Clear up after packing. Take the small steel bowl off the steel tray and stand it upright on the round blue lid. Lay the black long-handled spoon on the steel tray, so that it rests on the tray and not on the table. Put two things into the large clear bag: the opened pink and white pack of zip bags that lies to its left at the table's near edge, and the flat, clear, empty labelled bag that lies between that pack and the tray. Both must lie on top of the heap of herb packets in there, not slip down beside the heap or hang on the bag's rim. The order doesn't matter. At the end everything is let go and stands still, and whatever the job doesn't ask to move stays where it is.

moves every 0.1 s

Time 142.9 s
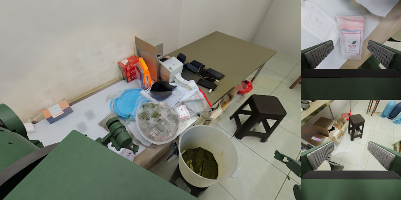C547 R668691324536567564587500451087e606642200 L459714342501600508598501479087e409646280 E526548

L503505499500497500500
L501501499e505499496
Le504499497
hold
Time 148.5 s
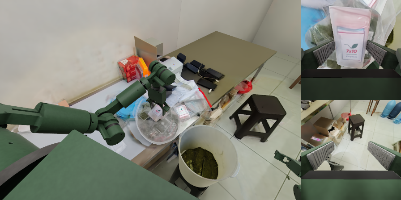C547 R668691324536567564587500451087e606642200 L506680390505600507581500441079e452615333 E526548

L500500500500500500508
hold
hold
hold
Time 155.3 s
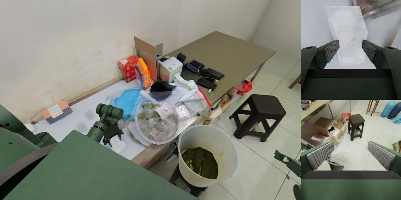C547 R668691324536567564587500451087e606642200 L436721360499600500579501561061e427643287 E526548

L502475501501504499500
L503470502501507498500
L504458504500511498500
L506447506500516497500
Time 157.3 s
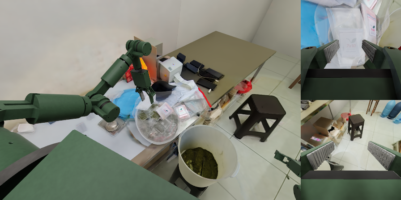C547 R668691324536567564587500451087e606642200 L491669400517598489580479443061e442605347 E526548

L500527500
L499518499
L500513500
L500511500
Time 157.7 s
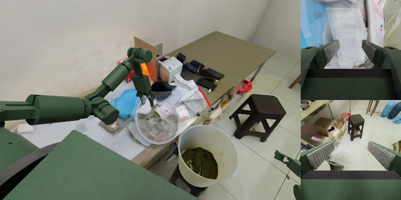C547 R668691324536567564587500451087e606642200 L491677400517598488580479443061e441608346 E526548

L499506499
hold
hold
hold
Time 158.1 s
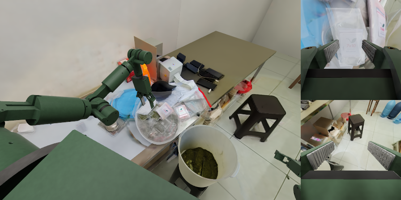C547 R668691324536567564587500451087e606642200 L491678399517598488580479443061e441608345 E526548

L500500500500500500514
L500500500500500500508
L500500500500500500506
hold
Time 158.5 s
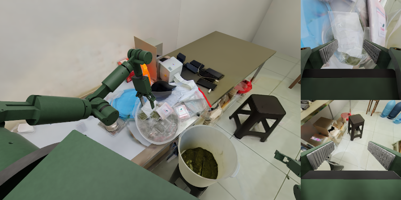C547 R668691324536567564587500451087e606642200 L491678399517598488580479443069e441608346 E526548

hold
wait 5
L500490500
L500482500
L511480497506501504516
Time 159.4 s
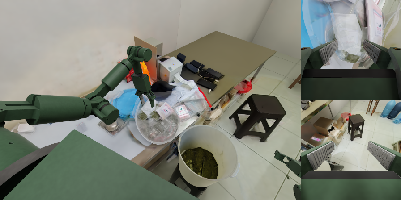C547 R668691324536567564587500451087e606642200 L491673399515598490580482443070e443607345 E526548

L522480493511503507516
L534486487515505510513
L542490485520505514505
L539504485518505513500
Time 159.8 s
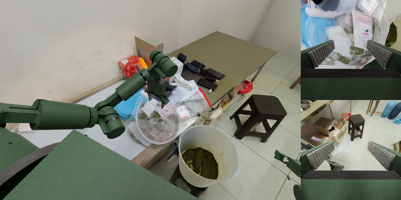C547 R668691324536567564587500451087e606642200 L506668394499599516577511437083e454610336 E526548

L534516486515505510500
L523515490510504507500
L514510493506502505500
L507504496503501502500
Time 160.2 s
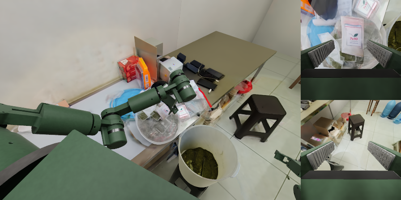C547 R668691324536567564587500451087e606642200 L515673390491595530572527436083e460611330 E526548

L502501499
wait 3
L500500500
L500502500501500501500
L500502500
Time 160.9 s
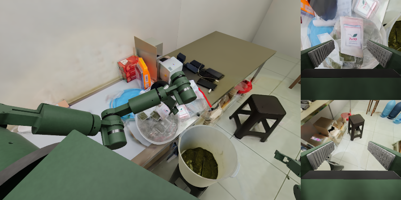C547 R668691324536567564587500451087e606642200 L515674390490595531571528436083e460611329 E526548

L501502500
L501502500
L500502500
L500502501501500500500
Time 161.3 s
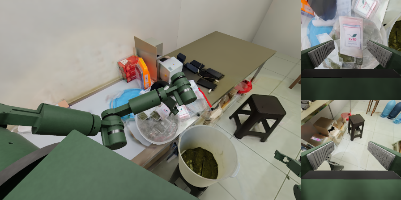C547 R668691324536567564587500451087e606642200 L516675390490594531571529436083e460612329 E526548

L500502501
L500502500
L500502500
L501502500501499501500
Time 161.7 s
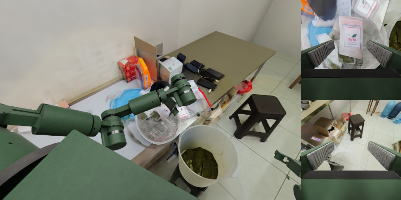C547 R668691324536567564587500451087e606642200 L516676390490594532571529436083e460612329 E526548

L501502500
L501502500
L500502501
L500502501
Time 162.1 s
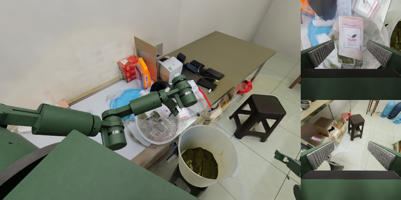C547 R668691324536567564587500451087e606642200 L516677391489594533571530437083e460612329 E526548

hold
L500502500
L500502501
L499502501
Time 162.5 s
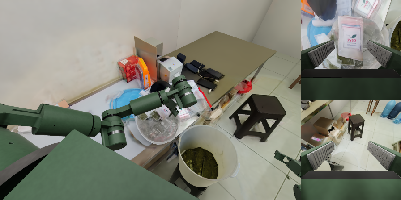C547 R668691324536567564587500451087e606642200 L516678391489594533571530437083e460612329 E526548

L500502501
L500502500501500500500
L500502500
L500503500
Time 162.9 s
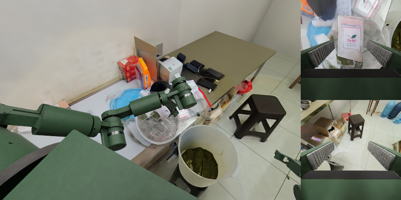C547 R668691324536567564587500451087e606642200 L516679391489594533571531437083e460612328 E526548

hold
L499501501
L499502501
L500502500
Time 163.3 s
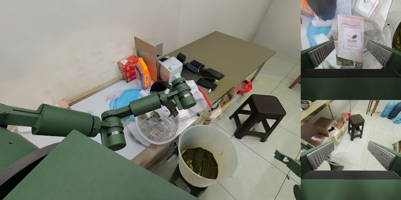C547 R668691324536567564587500451087e606642200 L516679391489594534571531437083e460612328 E526548

L500502501
L500502501
L500502501
L499502501
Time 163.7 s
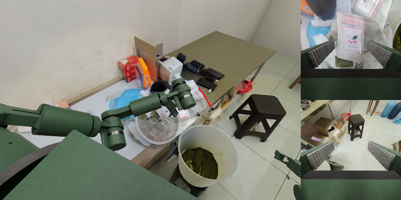C547 R668691324536567564587500451087e606642200 L516680392489594534571531437083e460612328 E526548

L499502500
L500502500
L500502501
L500502501
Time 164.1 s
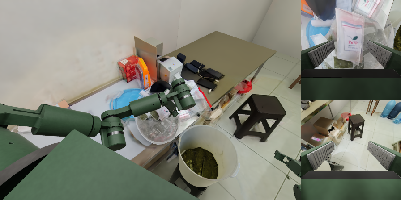C547 R668691324536567564587500451087e606642200 L516681392489594534571531437083e460613328 E526548

L499502500
L499502500
L500503501
L499503501
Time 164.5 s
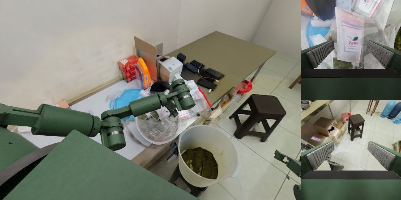C547 R668691324536567564587500451087e606642200 L516682393490593534571531437085e459613329 E526548

L500500500
L500500500
hold
hold
hold
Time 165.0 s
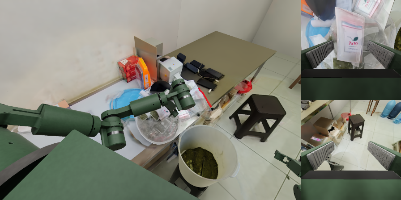C547 R668691324536567564587500451087e606642200 L516682393489594534571531437085e460612329 E526548

L500493497
L501486495
L501483498
L500482502500501500500
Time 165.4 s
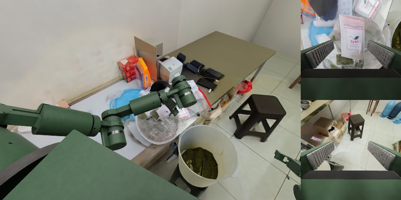C547 R668691324536567564587500451087e606642200 L515676392489594533571531437085e460611329 E526548

L497487511
L493491519
L493493518
L494495515
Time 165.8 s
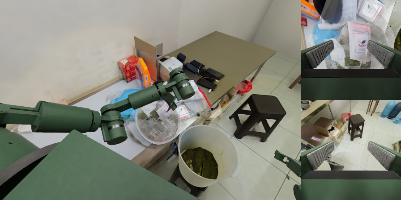C547 R668691324536567564587500451087e606642200 L513672399489594533571531436085e460608333 E526548

L497497508
L500499502
hold
hold
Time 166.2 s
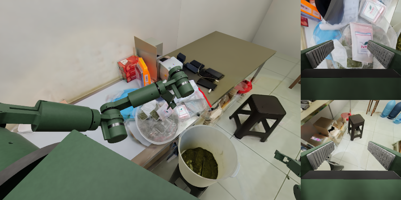C547 R668691324536567564587500451087e606642200 L513672400489594534571531437085e459608333 E526548

hold
L496504501503500501500
L493508503507500502500
L496511500506500503500
L501511497505501502500
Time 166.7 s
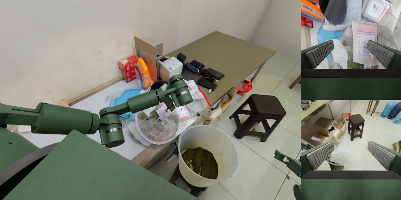C547 R668691324536567564587500451087e606642200 L512675400487590541570538439085e458612331 E526548

L507509495
L510509492
L510507491
L510507490
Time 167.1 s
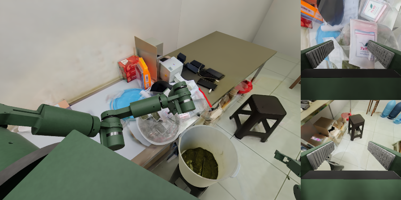C547 R668691324536567564587500451087e606642200 L515679397487589543570539440085e459613328 E526548

L508508491
L505508492
L504508493
L503509494
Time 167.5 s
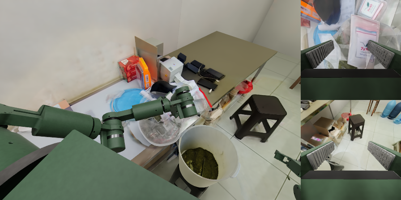C547 R668691324536567564587500451087e606642200 L518682395487589543570539440085e461613327 E526548

L501506496
L500502498
hold
hold
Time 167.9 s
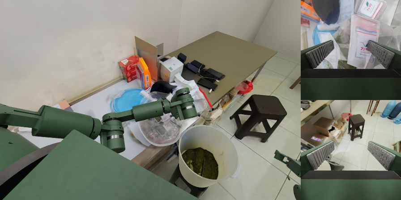C547 R668691324536567564587500451087e606642200 L518683394487589544570539440085e461614326 E526548

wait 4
L497500499
L495498500
L495498501
L495499501
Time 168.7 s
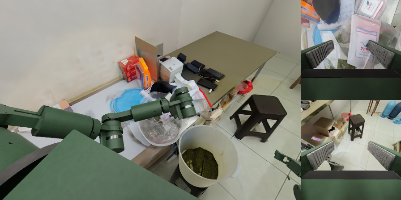C547 R668691324536567564587500451087e606642200 L516682394487589543569539440085e459615326 E526548

L495499501
L495498500
L496498500
L497499501
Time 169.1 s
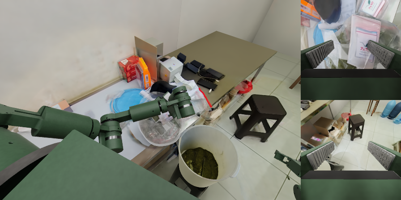C547 R668691324536567564587500451087e606642200 L515681394487589543569539439085e458616327 E526548

L496499501
L496499501
L497499500
L497499500
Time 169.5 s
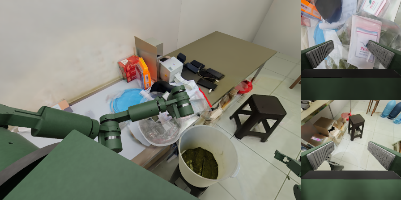C547 R668691324536567564587500451087e606642200 L513681394487589543569539440085e457616327 E526548

L497500501
hold
L498500500
L498499500
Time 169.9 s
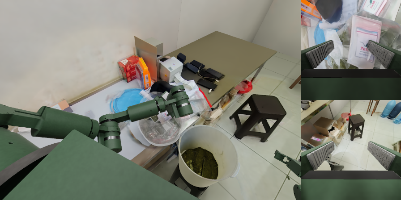C547 R668691324536567564587500451087e606642200 L513681395487589543569539439085e457617327 E526548

L497499501
L497499501
L498500500
L498500500
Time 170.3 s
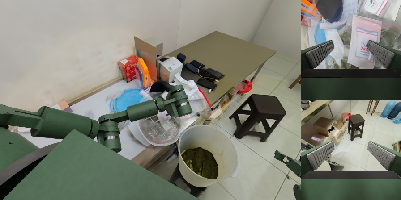C547 R668691324536567564587500451087e606642200 L512680395487589543569539440085e456617327 E526548

L497499500
L497499501
hold
hold
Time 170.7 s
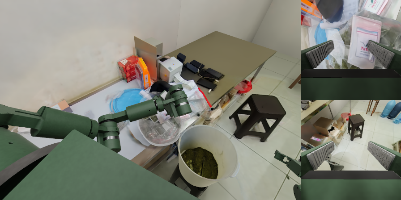C547 R668691324536567564587500451087e606642200 L511680395487589543569539439085e455617327 E526548

hold
L499501500
L500500500
L500500500
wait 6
L500496500
L500491500
L499487500
L499485500
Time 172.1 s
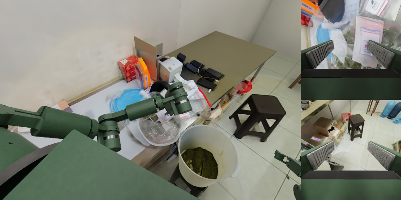C547 R668691324536567564587500451087e606642200 L510676395487589543569539439085e455617328 E526548

L496474500
L493464500
L480462500499498497460
L467462499497497494460
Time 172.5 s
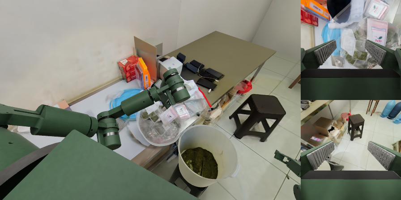C547 R668691324536567564587500451087e606642200 L503661395489591541571536440066e452617330 E526548

L454480498495495490460
L444497498494493488466
L440502497493492488486
L440501496493492488500
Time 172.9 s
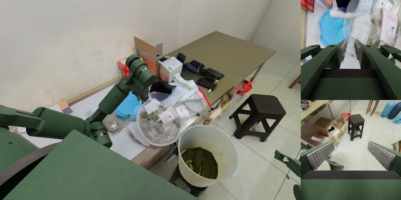C547 R668691324536567564587500451087e606642200 L478658394502595530582516445021e437626330 E526548

L440501496494492488500
L441501497494492487500
L441505497493492487500
L442510497492492487500
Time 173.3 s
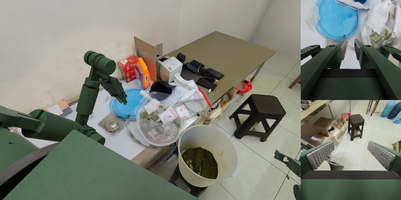C547 R668691324536567564587500451087e606642200 L455659394516596522589496454021e424631328 E526548

L446521497493492487500
L449530497493491487500
L456540497492492488500
L462546498493493488500
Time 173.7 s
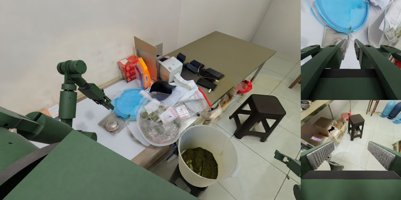C547 R668691324536567564587500451087e606642200 L432675393535593512590471468021e411635322 E526548

L466549496493493488500
L469551497493492489500
L471551497494493490500
L471550497494494490500
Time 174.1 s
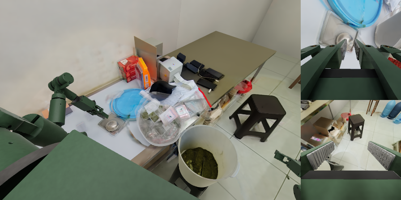C547 R668691324536567564587500451087e606642200 L418698393549587508586453481021e401636318 E526548

L475542497494494491500
L480533498496495493500
L487521499497497495500
L492512499498498497500
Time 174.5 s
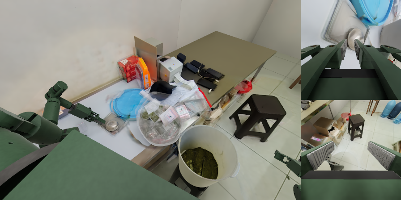C547 R668691324536567564587500451087e606642200 L411710392557582506582444489021e394634320 E526548

L496505500
hold
hold
hold
L505507501
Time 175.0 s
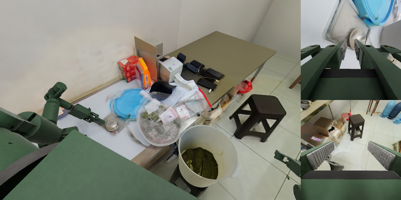C547 R668691324536567564587500451087e606642200 L410711392557582506582443490021e393633321 E526548

L509514501
L509513501
L509511501
L507508501
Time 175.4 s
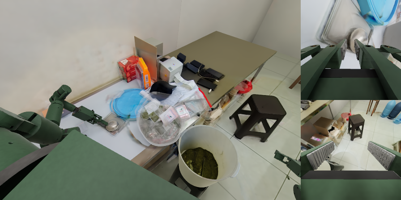C547 R668691324536567564587500451087e606642200 L414717393557582506582443490021e395634321 E526548

L505506500
L502503500500501500479
L501500500500501500479
L500499501500500500489
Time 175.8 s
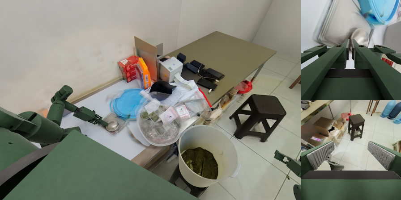C547 R668691324536567564587500451087e606642200 L415718393558582506582443489005e395633321 E526548

L500500500500500500495
L500500500500500500495
L500500500500500500495
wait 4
L500492500
L500484500
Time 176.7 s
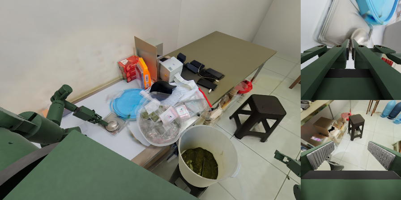C547 R668691324536567564587500451087e606642200 L415716393558582505582443489005e396634321 E526548

L503478504500496500495
L506474508500492500495
L513467516500487499495
L519461523501483499495
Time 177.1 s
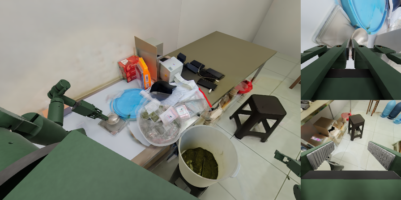C547 R668691324536567564587500451087e606642200 L419703398556581515582443503005e403636318 E526548

L524474529501478499495
L528489534501473498495
L532496537501471498495
L535500539501471498495
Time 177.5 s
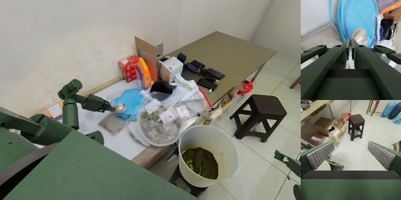C547 R668691324536567564587500451087e606642200 L431698414546580539572441536005e424637314 E526548

L537501539501472497495
L536501538501472497495
L529504529501478498495
L523508521500484499496
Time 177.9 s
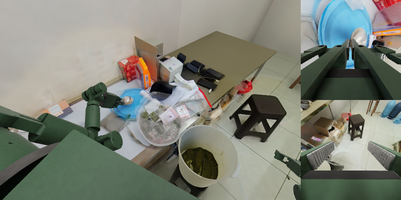C547 R668691324536567564587500451087e606642200 L443700429530578555552439560005e443632310 E526548

L513517512500492499496
L507523504
L500519500
L500511499
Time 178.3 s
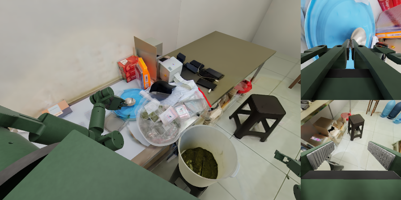C547 R668691324536567564587500451087e606642200 L446708431528578556549438561004e444632310 E526548

L500507500
L500506500
L500504500
hold
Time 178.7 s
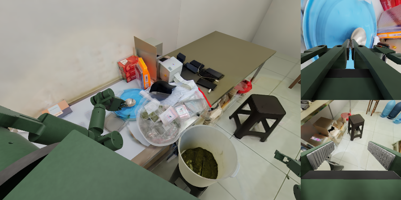C547 R668691324536567564587500451087e606642200 L446710431528578556549438561004e444632310 E526548

hold
hold
L500500500500500500518
L500500500500500500518
L500500500500500500516
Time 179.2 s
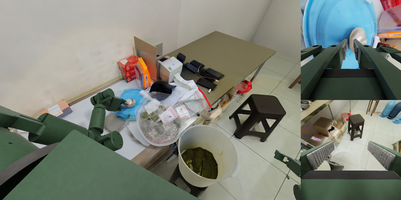C547 R668691324536567564587500451087e606642200 L446710431528578556549438561019e444632310 E526548

L500499500500500500505
hold
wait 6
L497492495
L495484490
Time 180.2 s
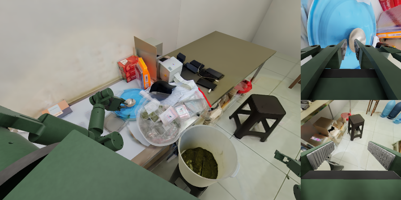C547 R668691324536567564587500451087e606642200 L445707429528578556549438561020e444632309 E526548

L490484484499503502509
L486484480498506504509
L475484473497512507507
L465484465495517510500
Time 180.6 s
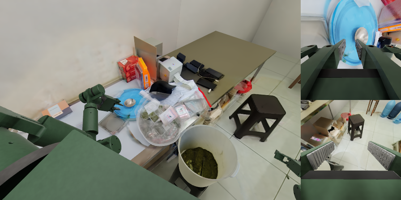C547 R668691324536567564587500451087e606642200 L436701418529583548563446555028e440635307 E526548

L459486460494519511500
L457488458494520511500
L456495457494519512500
L456502456495519512500
